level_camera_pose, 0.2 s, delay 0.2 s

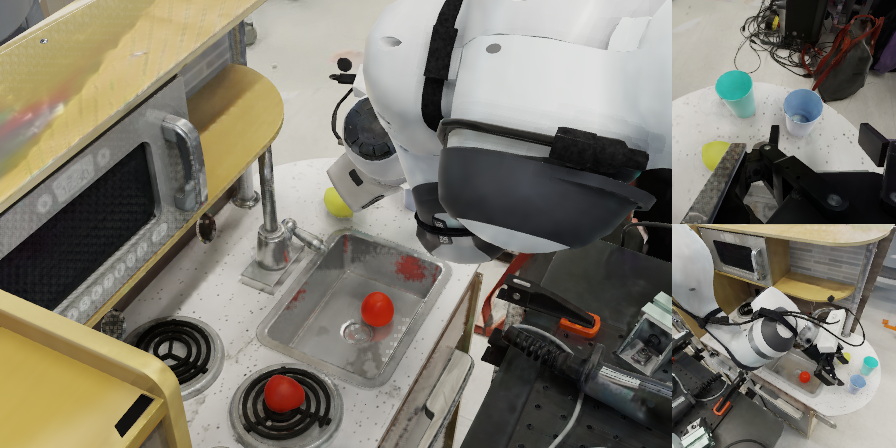R 115 715 917, 23 69 69, 95 -2 -30, 76. Camera 816, 0 66 75, 100 0 0
R529679479523569569595498470076

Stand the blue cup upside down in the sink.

R531694491522569569596499471076
